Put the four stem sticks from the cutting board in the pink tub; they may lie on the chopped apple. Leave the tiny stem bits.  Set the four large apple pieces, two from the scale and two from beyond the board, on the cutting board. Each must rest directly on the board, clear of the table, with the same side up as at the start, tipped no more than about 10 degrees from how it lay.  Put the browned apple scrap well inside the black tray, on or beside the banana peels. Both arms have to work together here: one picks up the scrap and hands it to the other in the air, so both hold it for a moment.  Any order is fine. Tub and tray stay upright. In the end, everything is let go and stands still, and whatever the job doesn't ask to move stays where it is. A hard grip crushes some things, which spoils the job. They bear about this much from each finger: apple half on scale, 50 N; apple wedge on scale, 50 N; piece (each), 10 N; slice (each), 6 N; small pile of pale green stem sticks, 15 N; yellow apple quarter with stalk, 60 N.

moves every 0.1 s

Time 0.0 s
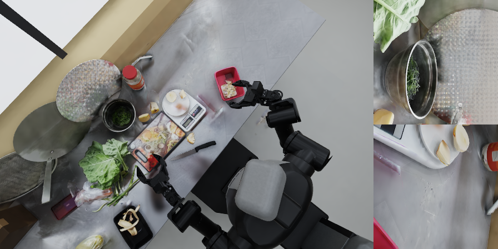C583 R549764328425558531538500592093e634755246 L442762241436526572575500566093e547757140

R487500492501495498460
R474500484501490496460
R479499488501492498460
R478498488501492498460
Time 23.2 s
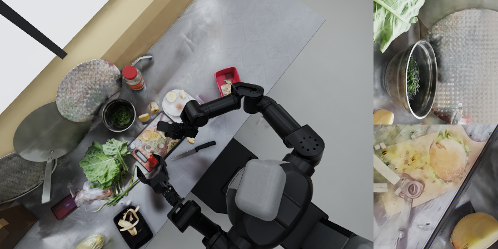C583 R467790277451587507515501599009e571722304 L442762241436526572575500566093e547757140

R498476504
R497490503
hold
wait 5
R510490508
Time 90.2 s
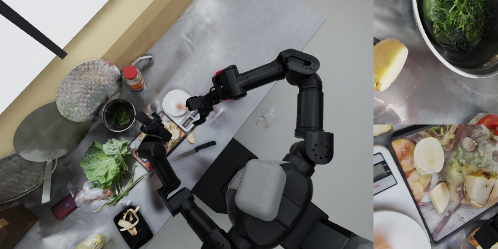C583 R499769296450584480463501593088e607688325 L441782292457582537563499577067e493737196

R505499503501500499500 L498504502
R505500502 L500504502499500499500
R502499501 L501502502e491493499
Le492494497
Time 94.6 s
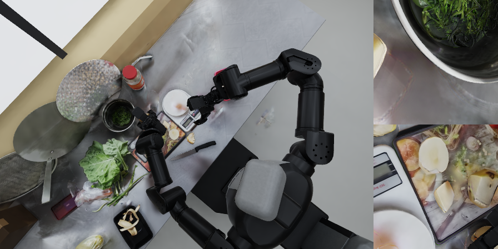C583 R501769296451585480463500593088e608688325 L434796299457583535563500577064e484724199

L500496500500500500494
L500491500500500500504
L500482501
L499475502
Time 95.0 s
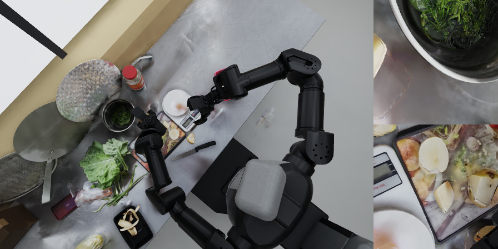C583 R501769296451585480463500593088e608688325 L434792298457584534563501577064e484724199

L499482502
L498492501
hold
hold
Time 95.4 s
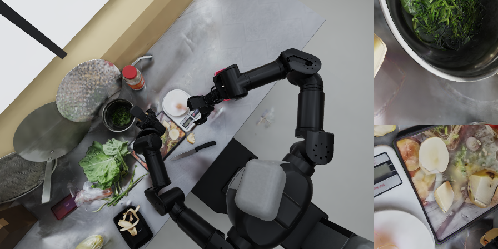C583 R501769296451585480463500593088e608688325 L434789298457583535563500577064e482723198

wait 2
L500490490500504500500
L500481479500509500500
L494478471501511500500
L494480469501512500500
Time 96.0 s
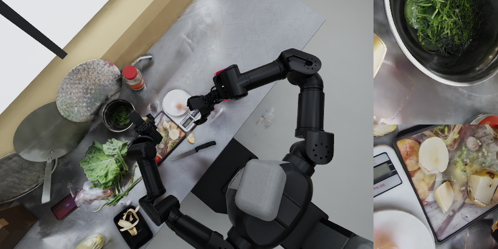C583 R501769296451585480463500593088e608688325 L434782290463583541573499568064e477724188

L496485475500509501500
L496490474500510501500
L500493470500514500500
L495496472499509501500
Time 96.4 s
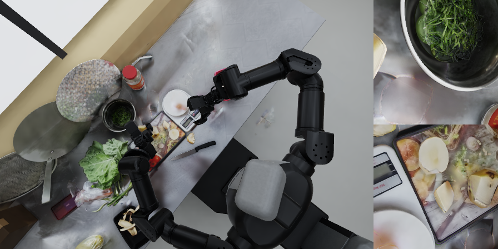C583 R501769296451585480463500593088e608688325 L433778279470583546583499556064e472722175

L495500472500508502500
L500504469500511501500
L496505468499508501500
L497511475499509501500
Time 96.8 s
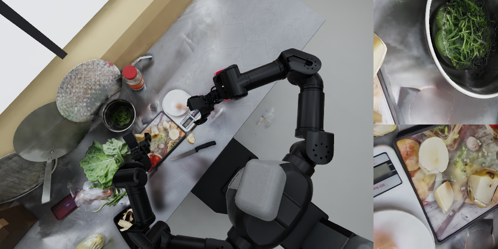C583 R501769296451585480463500593088e608688325 L433779268475583551590500544064e469720163

L500518480499511500500
L499518481499508500500
L500516490499504501500
L500516496
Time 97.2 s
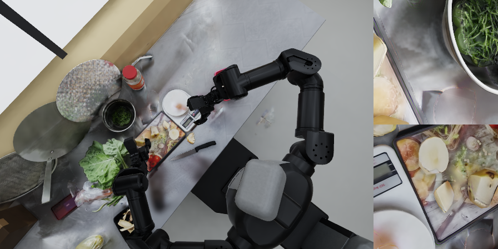C583 R501769296451585480463500593088e608688325 L432785263480583552593501536064e468719156

L502516499
L501513499
L501511499
L501509499
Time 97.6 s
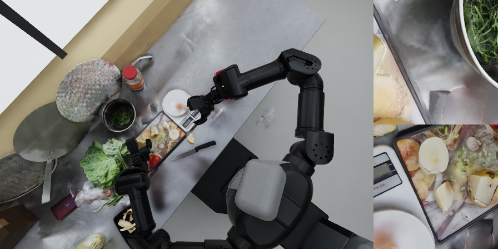C583 R501769296451585480463500593088e608688325 L432789263480583552594501535064e469720156

L500509499
L500509499
L500509499
L501507500
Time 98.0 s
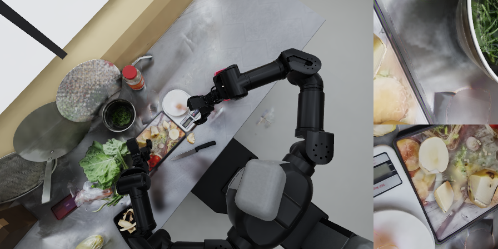C583 R501769296451585480463500593088e608688325 L432792262480583552594501535064e470721156

L500504500
hold
hold
hold
R500500500500500500475 L500501501500500500515
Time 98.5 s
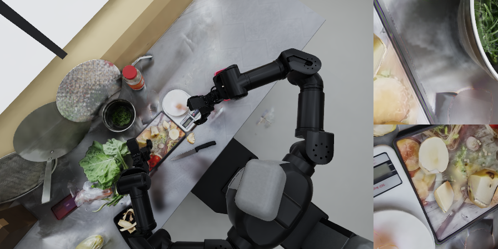C583 R501769296451585480463500593086e608688325 L432793262480583552594501535065e470721156

R500500500500500500475 L500500501500500500515
R500500500500501500479 L500500500500500500513
R500500500500500500492 L500500500500500500505
hold
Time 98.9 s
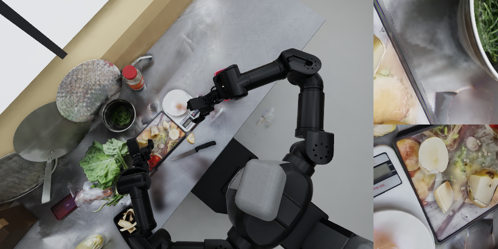C583 R501769296451585480463500593064e608688325 L432793262480583552594501535079e470721156

hold
hold
hold
R501500495501496500500 L502486495
R501500490501491499500 L504472491
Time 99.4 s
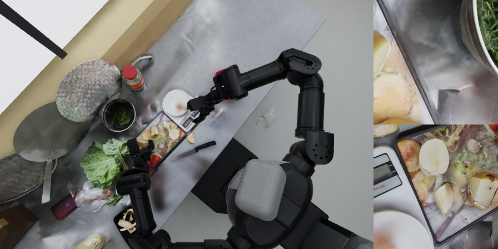C583 R501769295452585479459500591064e607687325 L434790261481584551594500535079e469720155

R500501491501493499500 L500475494
R500501489502491499500 L504474496503498497500
R502502485502486499500 L511471493504495492500
R501501486501488499500 L506473494504496495500
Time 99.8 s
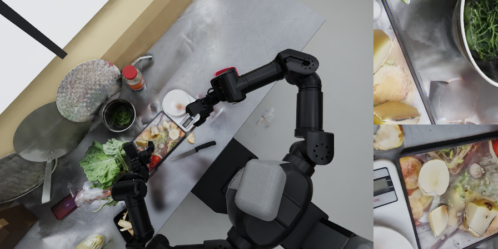C583 R501769291456586474446498584064e604686325 L436779259483583554592493539079e469718151

R501503487502488499500 L508475494504495492500
R501504484503484498500 L517473494505493487500
R501503488502489498500 L507480496504494492500
R501504489502489499500 L507482495505494493500
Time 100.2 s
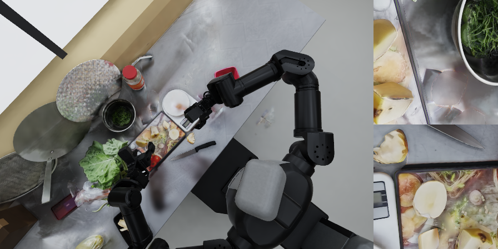C583 R501770285463588469432497573064e600686325 L441770257490581558586478545079e469717147

R501506487502485499500e490504499 L518476495506493488500
R502510484502482498500e486505498 L520474492507491486500e507504481
R501511484502482498500 L521477492507491486500e509505478
R503513486503482497500 L526484490507491486500
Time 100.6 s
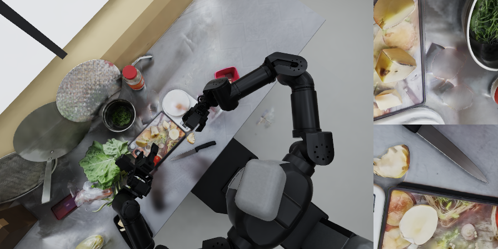C583 R502773279473589464416496554064e595686324 L450761255498576565574456552079e472718139

R502513488503482498500 L527487489506491486500
R501515490503482498500 L531493488506492486500
R502517491503482497500 L533496488506491486500
R502517492503483498500 L537500486505492487500
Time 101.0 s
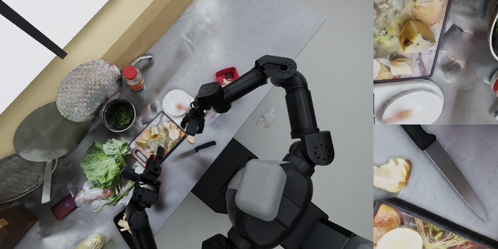C583 R502779275485591462404497529064e588687323 L462757251504568573555438556079e478718126

R502516494503485498500e486510495 L537502486505494489500
R503514496502489498500e490510496 L528502490503496492500
R501512494501490499500 L524503491502497492500
R501511496502491499500 L522501493504496492500
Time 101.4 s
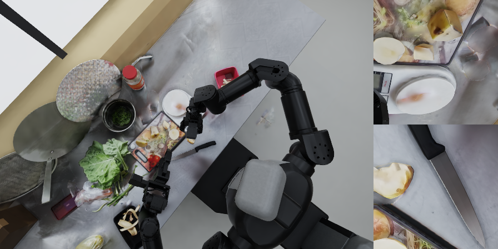C583 R502783273493593463401497513064e583690321 L473757248507563577542428555079e483716116

R502512496501492498500 L521503492503496493500
R502510497501493498500 L518503493502497495500e511500488
R502508499501495499500 L513501495501499496500e509503492
R502507498501494499500 L510501497502498496500
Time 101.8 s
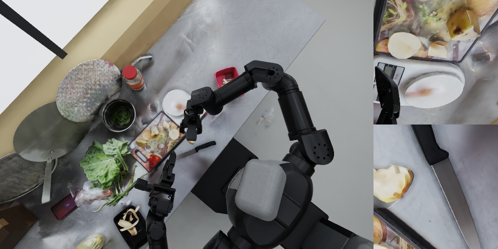C583 R503786272497593464400498503064e580691320 L478758246508560580534423554079e487715111

R502508498501494499500 L508501498503497495500
R501508497501495499500 L509503498502498495500
R502507498501495499500 L507502498501498496500
R502506498501495499500 L507500499502498497500
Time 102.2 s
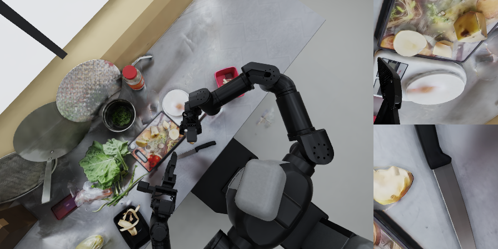C583 R503788271500594465400499496064e578692319 L481759245508557582528420553079e490715109

R502507498501496499500 L507500499502498497500
R502507498501496499500 L507501499502498496500
R502505499500497499500 L505500499501499497500
R501503499 L503500499
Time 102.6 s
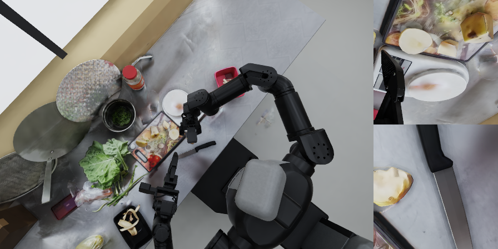C583 R503790271502594466400499491064e576692318 L482760245509555583523418552079e492716108

R501503500
R502502499
R502502500
R502501500
R501501499
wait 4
R501502499
R501504498
R501504496
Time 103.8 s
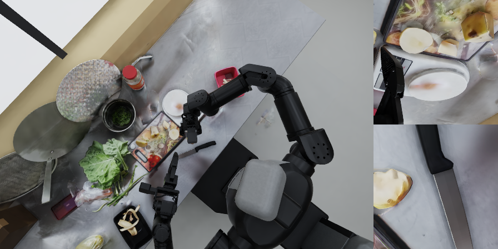C583 R504791270503594466400500491064e576693318 L483759244509555583523418552079e492716108

R500504496
R500504496
R500504497
R501503497
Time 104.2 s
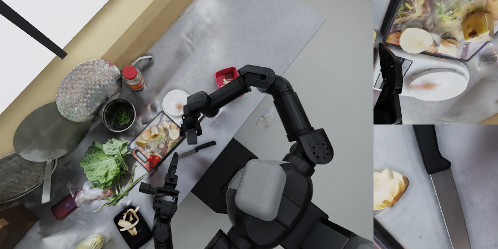C583 R504793269503594466400500491064e575694317 L483759244509555583523418552079e492716108

R501504496
R500504496
R500504496
R500504496
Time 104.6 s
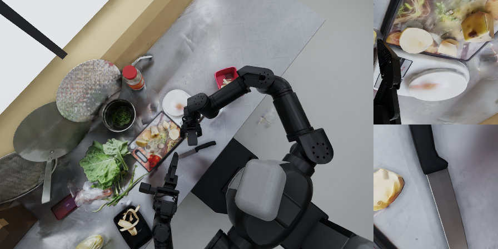C583 R504794268503594466400500491064e575694317 L483759244509555583523418552079e492716108

R501504497
R501504497
R500504498
R500505498
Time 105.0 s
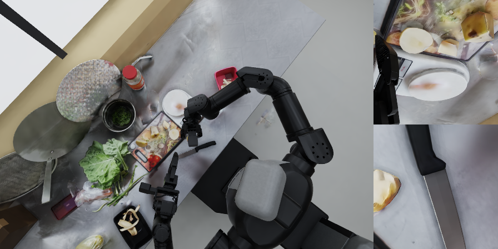C583 R505796267503594466400500491064e575695317 L483759244509555583523418552079e492716108

R499505498
R499505498
R499504499
R500505500
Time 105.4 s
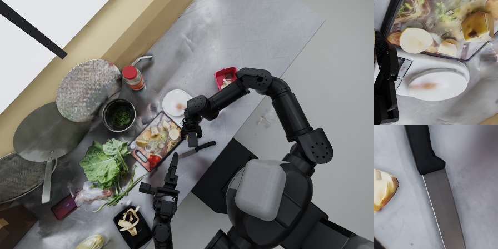C583 R505798266503594466400500491064e574696316 L483759244509555583523418552079e492716108

R499505500
R499505500
R499505500
R500500500
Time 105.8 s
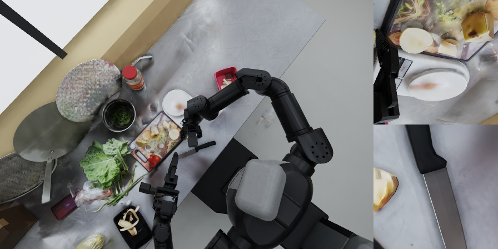C583 R504799266503594465400500491065e574697316 L483759244509555583523418552079e492716108

hold
R500499500
hold
hold
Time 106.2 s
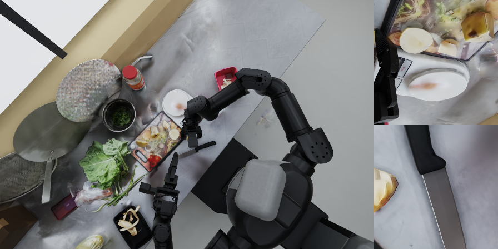C583 R505799266503594466400500491065e574697316 L483759244509555583523418552079e492716108

R499499501500500500476
R499498501500500500476
R499498501500500500481
R499501501500500501492
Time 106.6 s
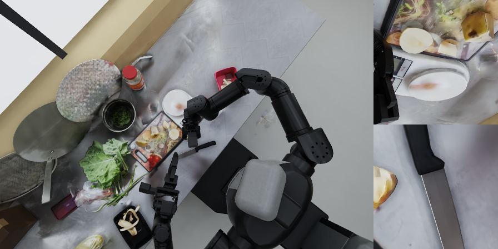C583 R505798266503594465400500490047e574696316 L483759244509555583523418552079e492716108

R501495500500500501494
R503490499500501500494
R505480496500500500494
R506473494500500500504
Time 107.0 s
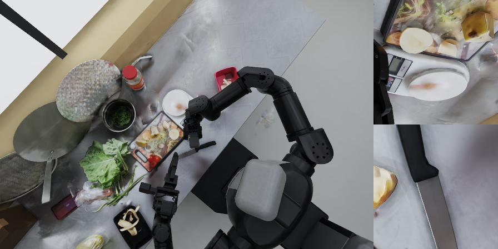C583 R507794265504594465400501491047e576694317 L483759244509555583523418552079e492716108

R502480496
R498492499
R498498500
R499498500
R499498500
R499498500
hold
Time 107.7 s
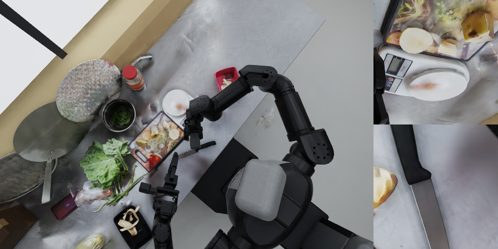C583 R507790264504594465400500491047e577692318 L483759244509555583523418552079e492716108

hold
hold
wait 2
R497491499496503501500 L500500500500500500460
R493482498492507502500 L500500500500500500460
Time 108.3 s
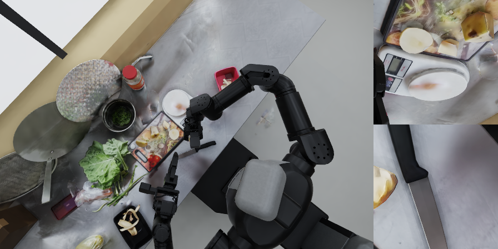C583 R506788264502592462400499494047e578692319 L483759244509555583523418552063e492716108

R489475497488510503500 L500500500500500500461
R488472495486511503500 L500500500500500500479
R485474496486512503500 L500500500500500500491
R482476496485512503500
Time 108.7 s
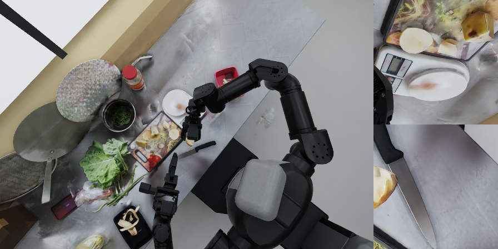C583 R501776261491583445401496510047e585693321 L483759244509555583523418552033e492716108

R480481494485512502500e510516501
R478484495486513502500e508518499
R477489492486512503500
R479494494488510502500
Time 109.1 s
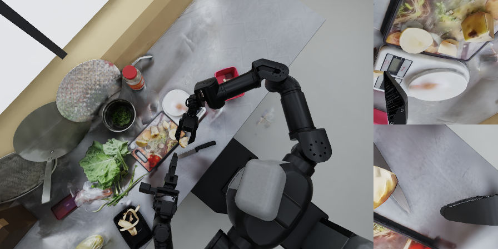C583 R492769259478570432404497528047e587699321 L483759244509555583523418552032e492716108

R483497495491507501500
R485498495493505501500
R488500496494505501500
R491502496495504501500
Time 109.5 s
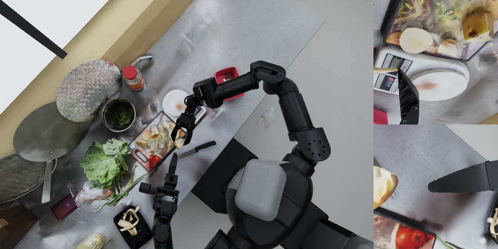C583 R487768257472562427406498535047e587702320 L483759244509555583523418552032e492716108

R492501496496503501500
R493501497497502500500
R494501498498502500500
R495501498498502500500
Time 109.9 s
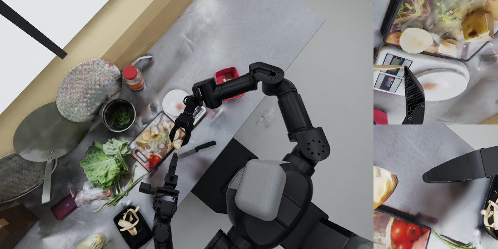C583 R484768256469560426408499538047e586704319 L483759244509555583523418552032e492716108

R495501497497502500500
R494501497497502501500
R496501498
R499501499
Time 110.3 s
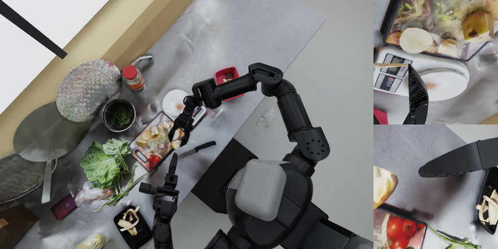C583 R483768256467557425408500540047e586705319 L483759244509555583523418552032e492716108

hold
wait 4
L500502504
L501504507
L500505509
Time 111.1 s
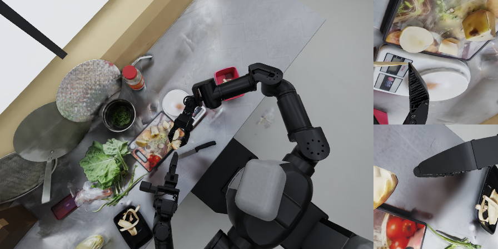C583 R483768256467557425408500540047e586705319 L483760246509556583524418552032e491718109

L499506509
L499504507
L500504506
L500505507
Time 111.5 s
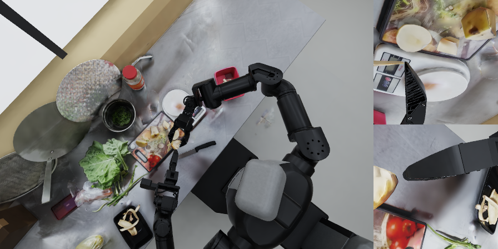C583 R482768256467557425408500540047e586705319 L483762249509555583523418552032e491722112

L500506508
L501506509
L501506509
L501506509
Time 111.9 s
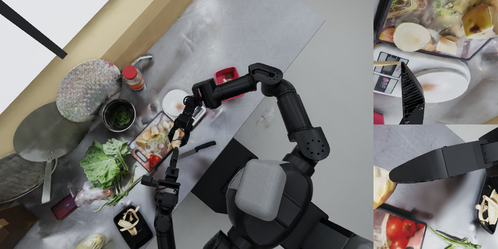C583 R482768256467557425408500540047e586705319 L484764252509555583523418552032e492726115

L500505508
L500505507
L500505507
L500505507
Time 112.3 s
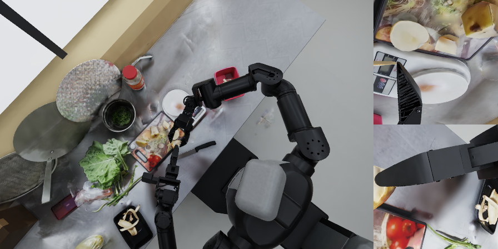C583 R482768256467557425408500540047e586705319 L484766255509555583523418552032e492729118

L501505507
L500503504
L500501502
hold
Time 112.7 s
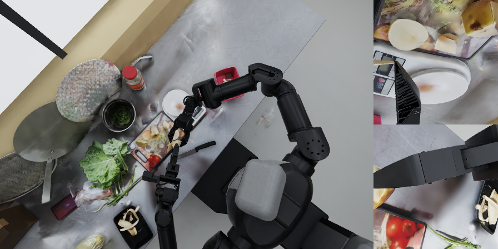C583 R482768256467557425408500540047e586705319 L484767256509555583523418552032e492730119

hold
hold
L500501500500500500474
L500501500500500500474
L500501500500500500481
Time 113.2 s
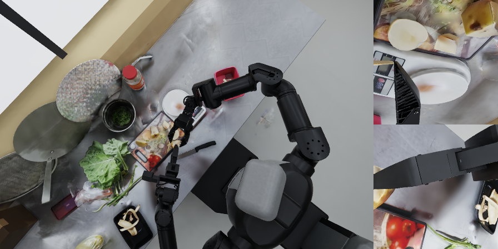C583 R482768256467557425408500540047e586705319 L484767256509556583523418552008e492730119

hold
hold
hold
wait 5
R500500500500500500520
